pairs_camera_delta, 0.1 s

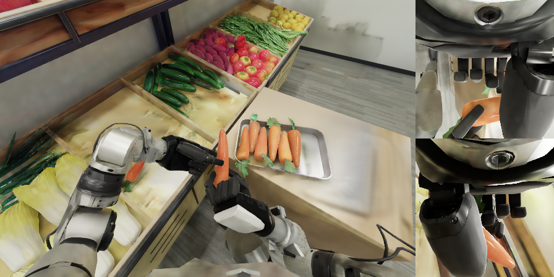R 35 91 398, -42 -68 60, -83 3 -55, 30, tips -28 85 183, -24 130 191, -32 92 126, -46 99 117, -68 102 119. L 29 52 398, 99 -8 -14, -14 3 -99, 52, tips -65 -74 180, -68 -141 188, -57 -90 120, -70 -97 107, -91 -102 104. Camera 830, -4 -58 -81

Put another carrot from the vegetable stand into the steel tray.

R: position x=-1 y=+2 z=+0 rotation rx=-0.3 ry=-0.2 rz=-0.2 grip=-30 index index_x=+0 index_y=+0 index_z=+0 | L: position x=+1 y=+0 z=-2 rotation rx=+0.2 ry=+0.1 rz=+0.0 grip=+7 thumb thumb_x=+0 thumb_y=+0 thumb_z=+0 index index_x=+0 index_y=+0 index_z=+0 middle middle_x=+0 middle_y=+0 middle_z=+0 ring ring_x=+0 ring_y=+0 ring_z=+0
